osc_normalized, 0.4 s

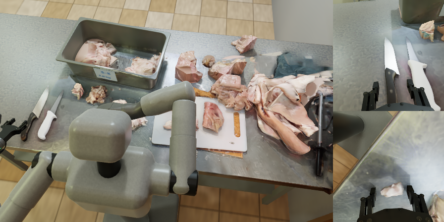R 232 90 13, -1 0 -100, 72 70 0, 59. L 249 551 95, 90 -6 -42, -6 -100 1, 54. Camera -246 -207 1218, 50 6 -87, 13 -99 0

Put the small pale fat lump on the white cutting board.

[0.001, 0.001, 0.004, 0.003, -0.002, -0.003, 0.48, 0.000, 0.000, 0.000, 0.000, 0.000, 0.000, -0.52]
